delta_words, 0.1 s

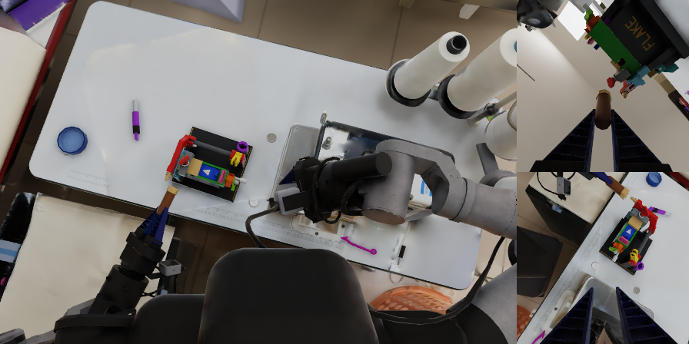R 55 920 129, -58 81 2, -27 -22 94, 31. L -217 1018 99, 47 -3 88, -61 71 35, 22. Camera 1159, 0 98 18, 100 0 0

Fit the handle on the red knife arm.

R tipaway 0 open 1 L left 4 down 3 away 1 tipnear 2 ccw 2 tipright 3 close 22
